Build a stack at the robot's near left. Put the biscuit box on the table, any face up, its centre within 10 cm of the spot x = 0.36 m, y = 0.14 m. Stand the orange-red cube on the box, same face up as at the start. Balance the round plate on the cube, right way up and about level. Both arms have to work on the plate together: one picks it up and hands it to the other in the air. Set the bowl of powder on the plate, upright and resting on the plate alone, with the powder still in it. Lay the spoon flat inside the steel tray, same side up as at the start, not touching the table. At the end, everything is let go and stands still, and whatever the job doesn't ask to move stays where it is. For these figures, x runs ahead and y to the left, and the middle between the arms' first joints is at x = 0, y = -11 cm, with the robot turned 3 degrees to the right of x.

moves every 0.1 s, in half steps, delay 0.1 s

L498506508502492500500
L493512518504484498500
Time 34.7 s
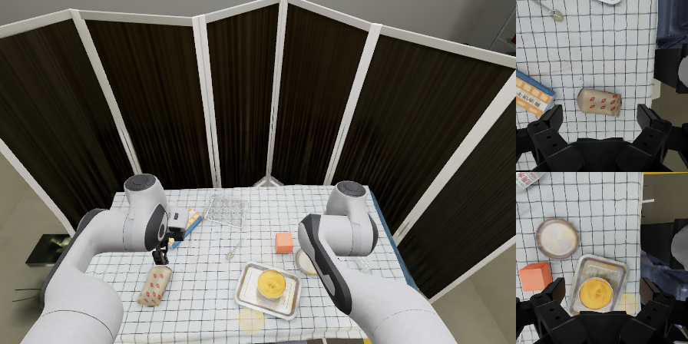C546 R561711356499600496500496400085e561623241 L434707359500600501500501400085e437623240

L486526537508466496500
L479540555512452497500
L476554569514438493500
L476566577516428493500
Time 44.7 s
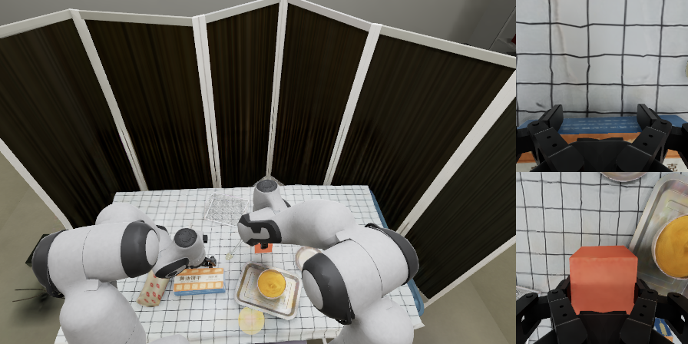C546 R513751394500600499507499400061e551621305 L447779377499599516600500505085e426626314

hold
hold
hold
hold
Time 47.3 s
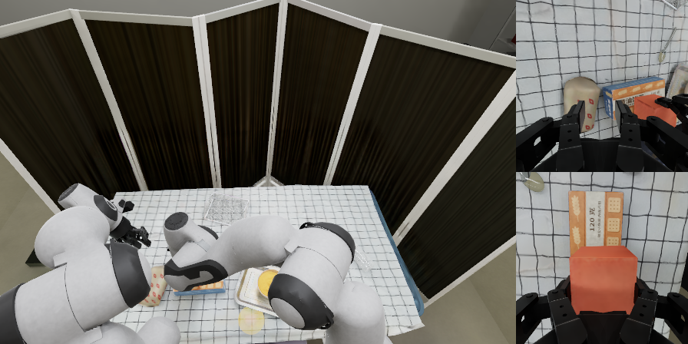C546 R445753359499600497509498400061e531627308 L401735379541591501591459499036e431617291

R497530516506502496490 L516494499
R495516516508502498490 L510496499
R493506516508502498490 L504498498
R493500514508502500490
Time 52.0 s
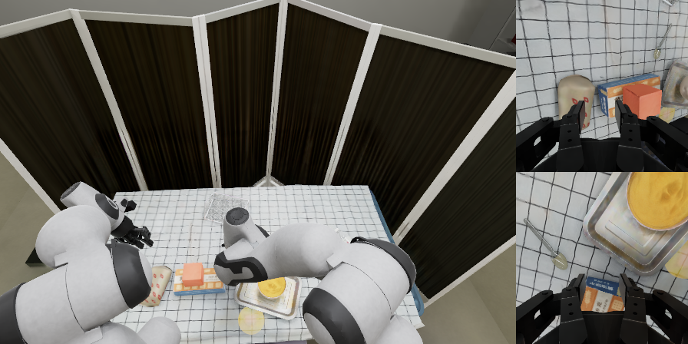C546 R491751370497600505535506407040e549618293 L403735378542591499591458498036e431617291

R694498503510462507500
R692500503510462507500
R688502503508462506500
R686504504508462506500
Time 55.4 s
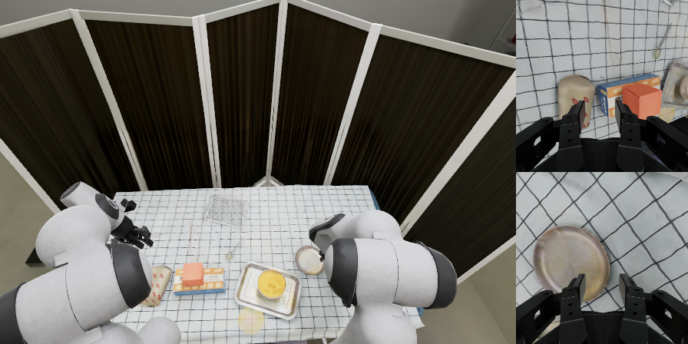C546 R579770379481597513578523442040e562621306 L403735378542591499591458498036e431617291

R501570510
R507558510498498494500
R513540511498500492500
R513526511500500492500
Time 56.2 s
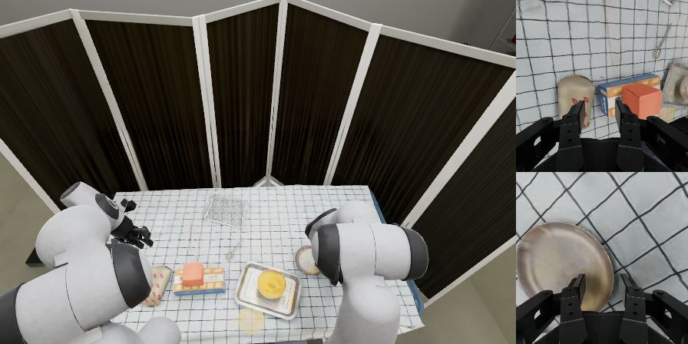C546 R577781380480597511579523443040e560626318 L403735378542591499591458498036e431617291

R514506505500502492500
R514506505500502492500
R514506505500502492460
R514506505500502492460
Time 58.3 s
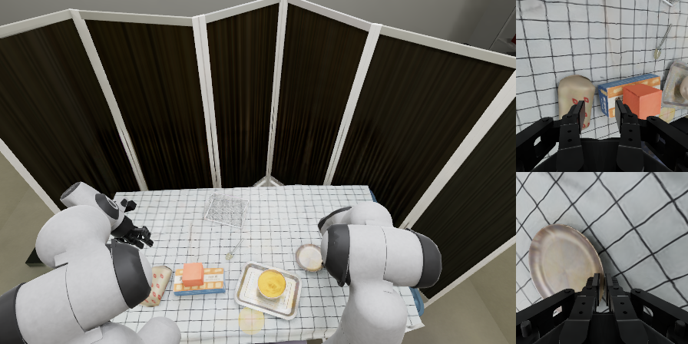C546 R580772382466591522574541446005e565623310 L403735378542591499591458498036e431617291

R397310484541486554495
R343346473530482540500
R306382467520480529500
R286410464515480523500
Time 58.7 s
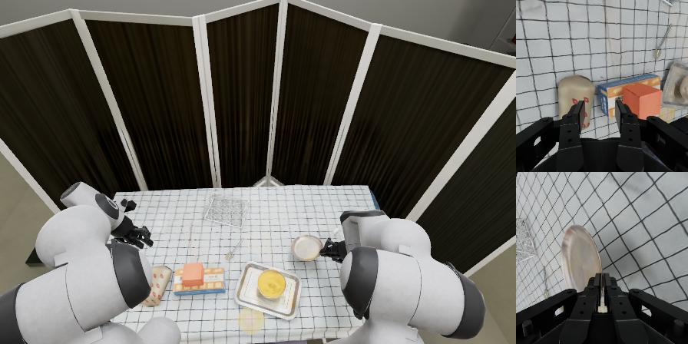C546 R567752383447578534566562458004e567617292 L403735378542591499591458498036e431617291

R282424462511482521496
R290430462507484516496
R304430463507486514496
R310430465507486514496
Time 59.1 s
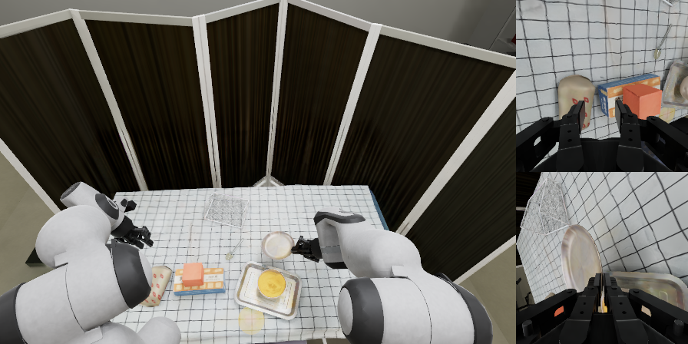C546 R536745380439573530565568467004e563615283 L403735378542591499591458498036e431617291

R314430467507486514496
R330434468507488514496
R343438473507490512496
R383446481505492510496
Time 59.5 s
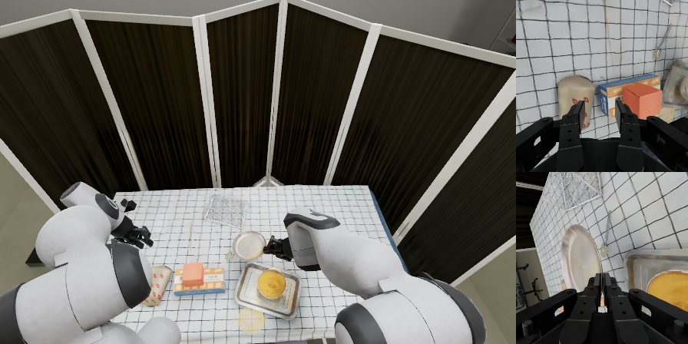C546 R509739376433569527564572474004e560615279 L403735378542591499591458498036e431617291

R414452489505496510496
R454460495504498508496
R478468499504500506496
R490472499502502506496
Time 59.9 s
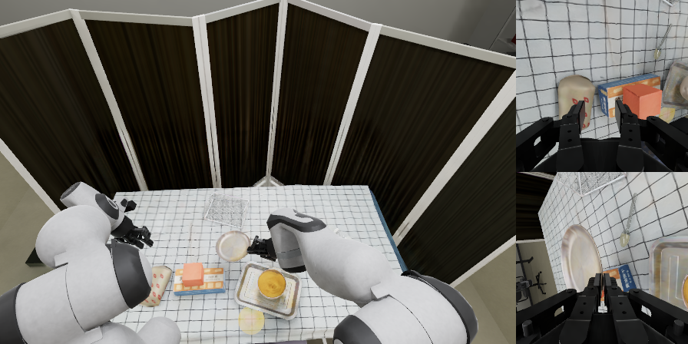C546 R500736375431568526563574476004e559615278 L403735378542591499591458498036e431617291

R492474500502502506496
R492474498502502506496
R492474498
R492476498
R492478496
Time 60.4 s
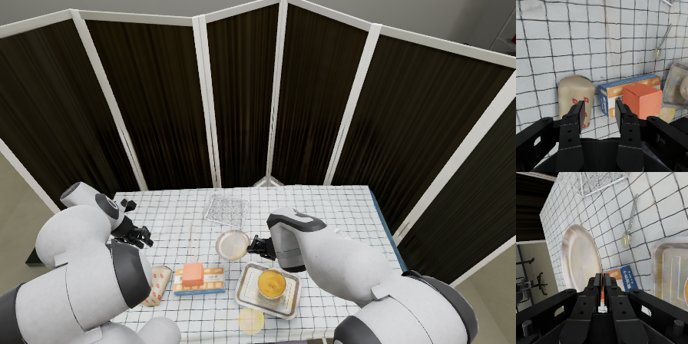C546 R500735376431567527562574476004e559615277 L403735378542591499591458498036e431617291

R494484494
R496492494
R500500492
R502506492
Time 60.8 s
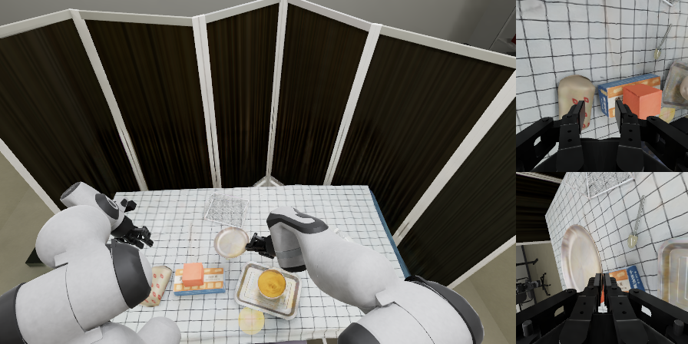C546 R498732376430566528561575476004e560615276 L403735378542591499591458498036e431617291

R502506492
R502504496
hold
hold
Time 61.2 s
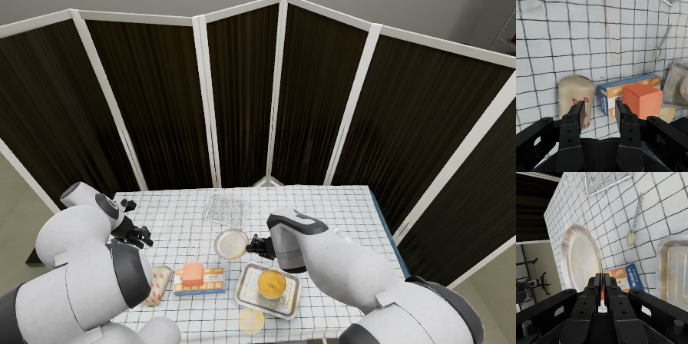C546 R499733375430566527561575476004e560615275 L403735378542591499591458498036e431617291

hold
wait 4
L520498501500500496500
L538496502500500492500
L582490505499500484500
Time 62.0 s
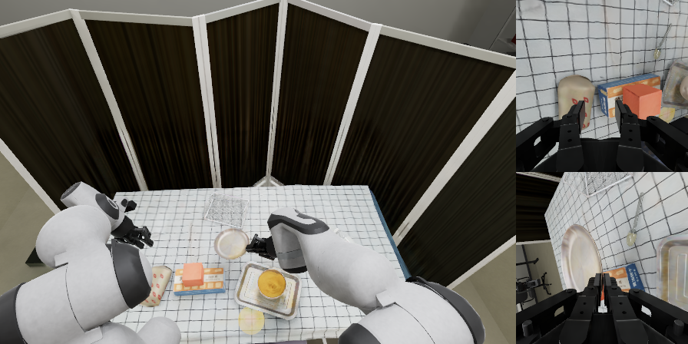C546 R499733375430565527561576476004e560615275 L403735378542591499591458498036e431617291

L622484509497498476500
L658478507496498470500
L678472506496498466500
L684468504496498464500
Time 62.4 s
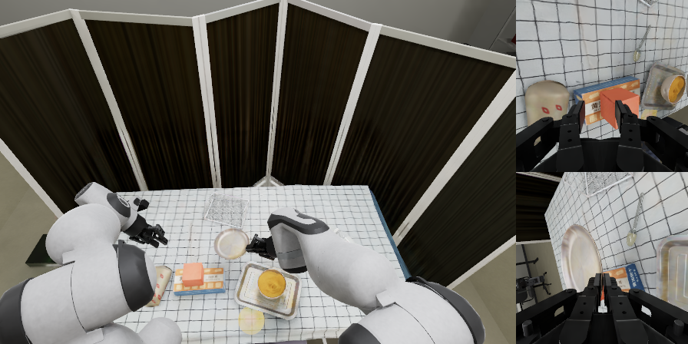C546 R499733375430565527561576476004e560615275 L420735380551586497586449499036e433617291

L686466502496498464500
L670468502496498466500
L656468501496498468500
L622480501497498476500
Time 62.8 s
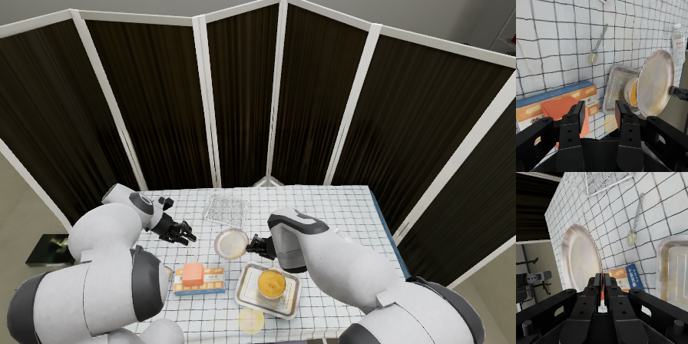C546 R499733375430565527561576476004e560615275 L449732382566575495575434501036e438617291

L594490499499498480500
L570504498501498486500
L556516499501496490500
L546522503502496494500
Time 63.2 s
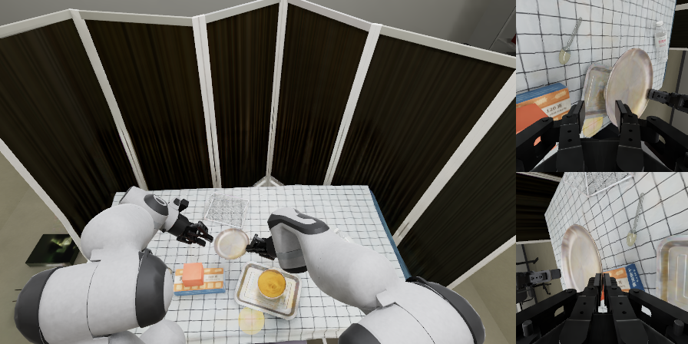C546 R499733375430565527561576476004e560615275 L460732381570571494571430501036e440617291

L542524506502496494500
L532514508502498494500
L522506509502498494500
L513498513504498494500
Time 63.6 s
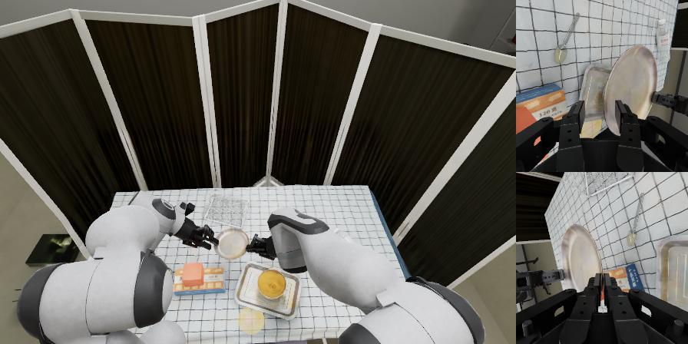C546 R499733375430565527561576476004e560615275 L465736380570571494571430502036e439617292

L509494513504496494500
L509494513504498494500
L511492511504498494500
L510494509504498494500
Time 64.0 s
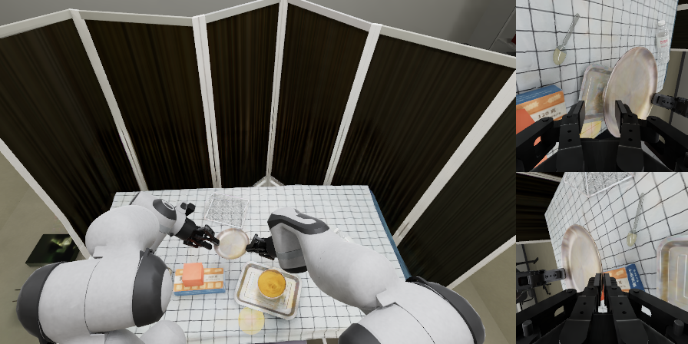C546 R499733375430565528561576476004e560615275 L465736380570571494571430502036e439617292

L508496506
L504498504
hold
hold
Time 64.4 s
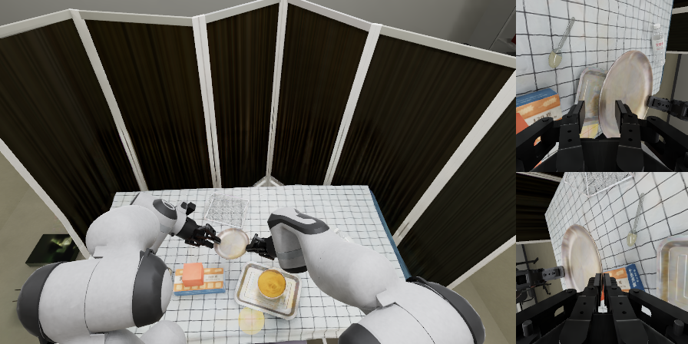C546 R499733375430565528561576476004e560615275 L467735381572570496570428502036e439617292

hold
hold
hold
L498500500498500500464
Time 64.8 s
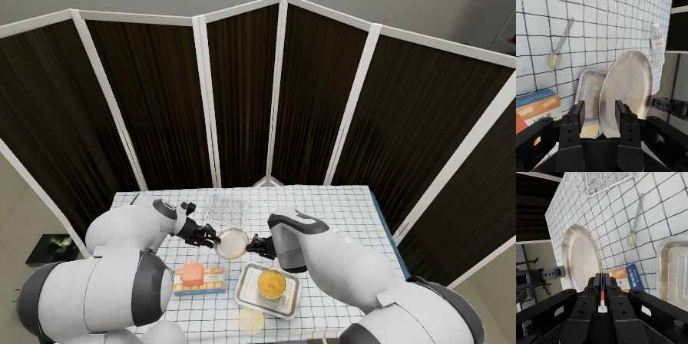C546 R499733375430565528561576476004e560615275 L467736381572569496569428501036e439617292

L498500500498500500464
L498500500498500500468
L498498500500500500478
L498498500500500500488
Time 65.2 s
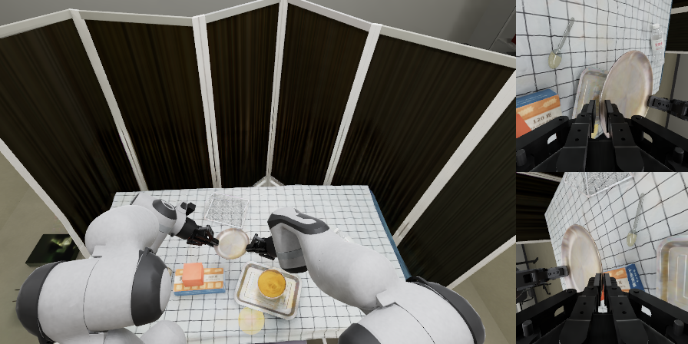C546 R499733375430565527561576476004e560615275 L467736381572569496569428502009e439617292

L500498500500502502495
L500498500500502502495
L500498500500502502495
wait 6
L498502496
L498502496
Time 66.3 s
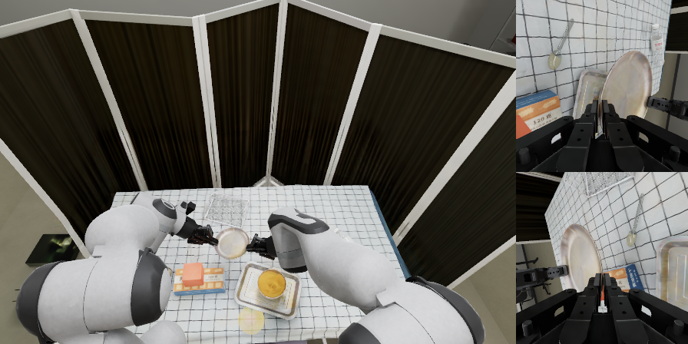C546 R499733375430565527561576476004e560615275 L467735382572569496569428501005e438617292

L498502496
L498502496
L498502496
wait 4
R500500500500500500522
R500500500500500500522
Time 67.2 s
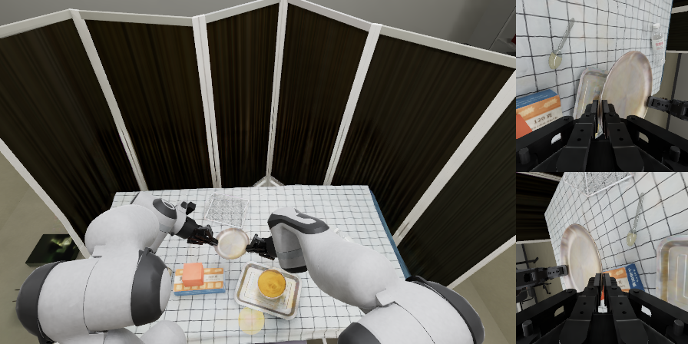C546 R499733375429565527561576476006e560615276 L466735382572570496570428501005e438617292

R500500500500500500519
R500500498500500500510
L502496504
R502502496 L502496504
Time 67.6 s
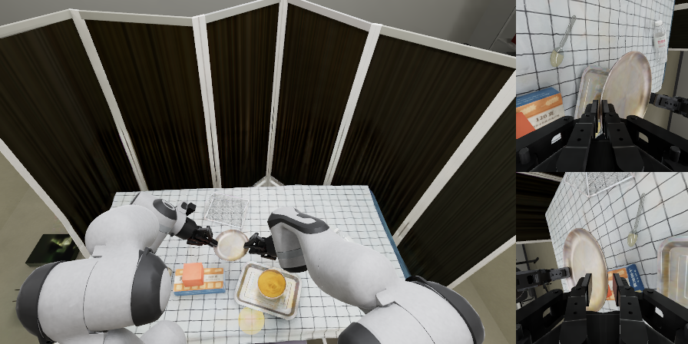C546 R499732375429565527561576476026e560615276 L466736381571570495570429501005e439617292

R502502496 L502496504
R502502496 L502496504
R502502496 L502496504
R502502496 L502496504
R502502496 L502496504
R514490493 L502496504
R527478487
R544468496494502494505 L482500493
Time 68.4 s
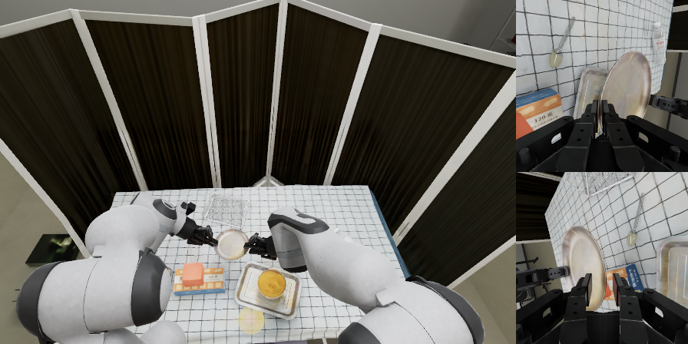C546 R500733375430566527562575477026e560615275 L466736381572570496570428501005e439617292

R558458503491504489505 L465504482
R546482537483506479500 L424512462504500500496
R528512566476508473500 L391518440
R503544590470510464500 L358524420508504502496
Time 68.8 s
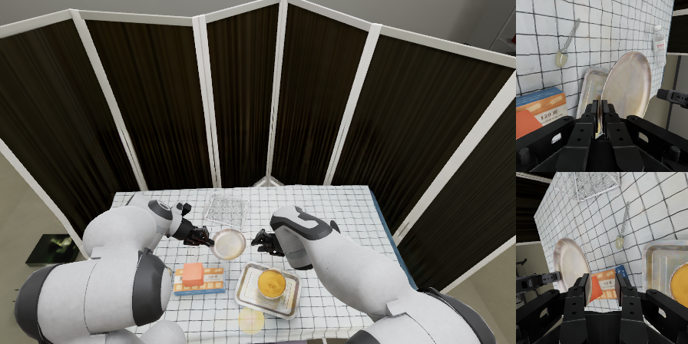C546 R507730377435573524567569472031e561615273 L461736380572570498570428502005e439617291

R484568609464510458500 L341528407508506504496
R458590612463512454500 L345532407508506504496
R438604609463512452500 L357536410506508504496
R418608596465514454500 L408548435504508502496
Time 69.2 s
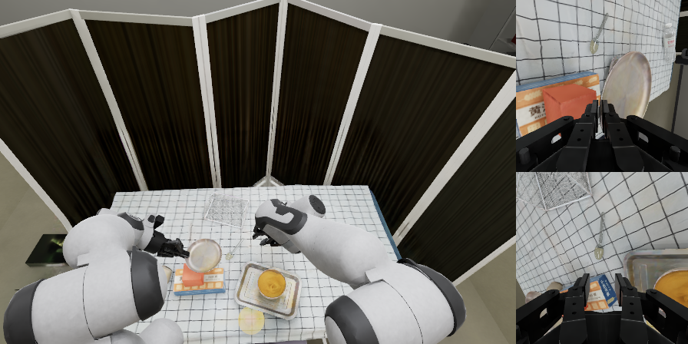C546 R506739389456590509580543459031e555617290 L435740368570571502571430501005e437616289

R405606585466514456500 L452558457502510500496
R396602576468514460500 L487560477500510498496
R392598568466514460500 L501560490500510500496
R406600561470512466500 L502546494500510500496
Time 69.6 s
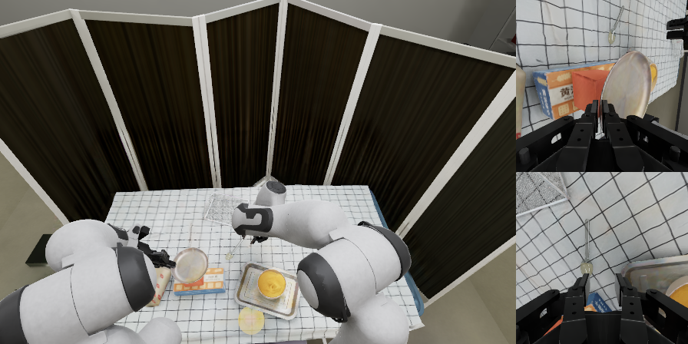C546 R495753396478598495585516449031e546625311 L429746363571571503571429500005e432617290

R425602558476510471500 L502534496500510502496
R449588549485508481500 L500524496500510502496
R470570540493506490500 L500520498502510504496
R480540531496504496500 L498518498502508504496
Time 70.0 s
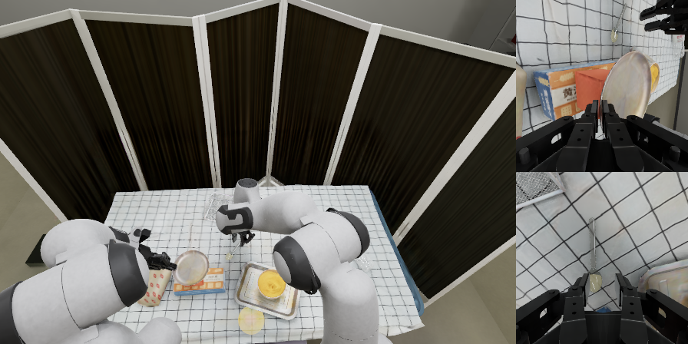C546 R487766400489598486584502446031e539634324 L429748363571570503570429500005e429617292

R487512523 L500516498502508504496
R487496519 L500514498500508502496
R485488515 L502510498
R485488513 L500506500
